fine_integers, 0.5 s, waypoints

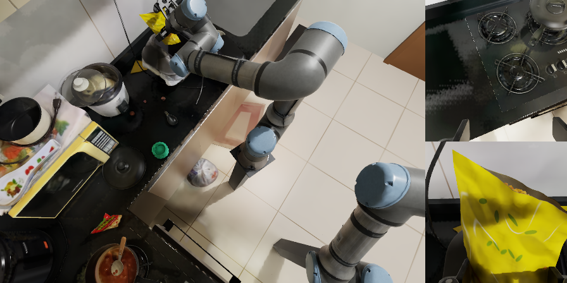R 64 -935 294, 18 -64 -75, -95 -30 2, 74. L 374 354 403, 46 -4 -89, -1 -100 5, 88. Camera 335 -164 1072, -19 -27 -94, -82 57 0
6388,-93505,29410,20939,-15233,7699,7440,37394,35384,40286,30064,48,7346,8758

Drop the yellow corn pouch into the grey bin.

2019,-96603,20073,19993,-15579,8268,3486,37395,35384,40289,30064,48,7347,8760
